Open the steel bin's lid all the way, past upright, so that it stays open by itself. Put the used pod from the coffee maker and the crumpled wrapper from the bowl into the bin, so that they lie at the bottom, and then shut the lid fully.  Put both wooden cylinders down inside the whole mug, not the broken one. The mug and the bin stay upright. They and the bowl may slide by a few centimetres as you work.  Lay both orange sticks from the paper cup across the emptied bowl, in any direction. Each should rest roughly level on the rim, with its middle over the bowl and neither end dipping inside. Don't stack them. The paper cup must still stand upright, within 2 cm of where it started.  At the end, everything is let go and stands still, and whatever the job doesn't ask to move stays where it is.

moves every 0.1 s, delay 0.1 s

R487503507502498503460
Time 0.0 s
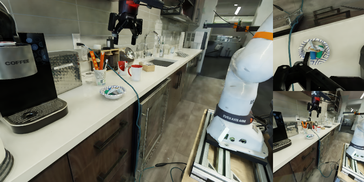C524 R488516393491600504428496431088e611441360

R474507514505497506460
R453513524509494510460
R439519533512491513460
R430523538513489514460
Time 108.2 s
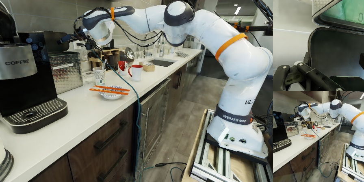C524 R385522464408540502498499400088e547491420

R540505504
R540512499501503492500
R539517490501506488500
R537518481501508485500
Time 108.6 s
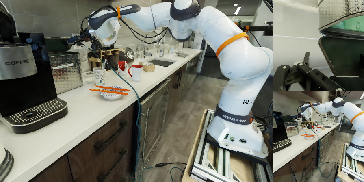C524 R393526467411545502497498400088e553484421

R537517477501509484500
R537512478501508487500
R537508481500507490500
R538506483500505494500
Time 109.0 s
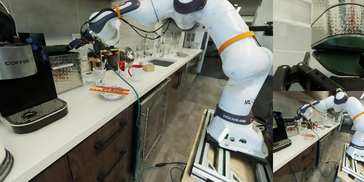C524 R399531461418556507491499400088e555475416

R538506484500504497500
R539504481501503498500
R539502478
R545494468
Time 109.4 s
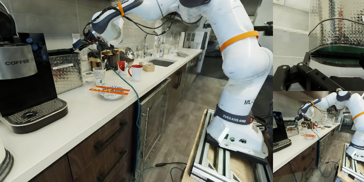C524 R406532459420559509488499401088e559468413

R551487461
R550486460
R548489464503500499500
R538495474504500498500
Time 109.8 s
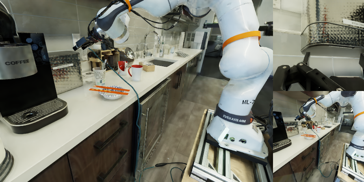C524 R415527450419558508487496401088e567462411

R529501483504500498500
R521503490504500498500
R515503493504500499500
R512501494503500500500
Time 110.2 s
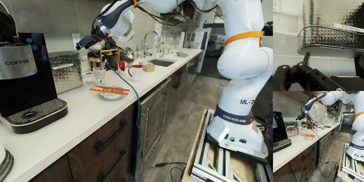C524 R419528448420559508488497401088e571458408

R511500494503500500500
R510500494
R508500495
R505500497
